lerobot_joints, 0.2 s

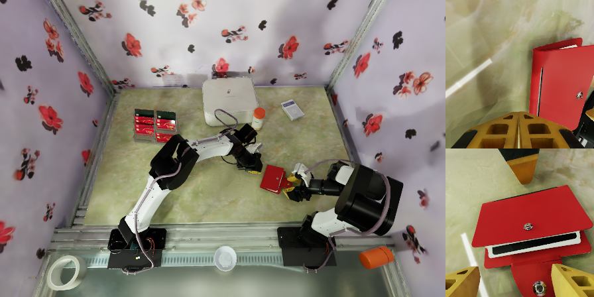R joints -30 85 28 -44 -52 -93, 190 -265 35, 29 74 -60, 86 -48 -17, 55. L joints -50 136 99 -30 39 -35, 259 -158 16, -28 -64 -72, -27 -67 70, 0. Camera -113 -2 851, 50 -1 -86, -1 -100 0
{"right_j1.pos": -30.4, "right_j2.pos": 85.3, "right_j3.pos": 27.6, "right_j4.pos": -44.4, "right_j5.pos": -52.0, "right_j6.pos": -92.9, "right_grip.pos": 59, "left_j1.pos": -50.4, "left_j2.pos": 135.7, "left_j3.pos": 98.9, "left_j4.pos": -30.3, "left_j5.pos": 39.1, "left_j6.pos": -34.9, "left_grip.pos": 0}

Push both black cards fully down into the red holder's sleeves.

{"right_j1.pos": -31.0, "right_j2.pos": 89.6, "right_j3.pos": 29.2, "right_j4.pos": -42.0, "right_j5.pos": -56.1, "right_j6.pos": -103.4, "right_grip.pos": 65, "left_j1.pos": -50.3, "left_j2.pos": 135.4, "left_j3.pos": 98.8, "left_j4.pos": -30.4, "left_j5.pos": 39.2, "left_j6.pos": -34.8, "left_grip.pos": 0}
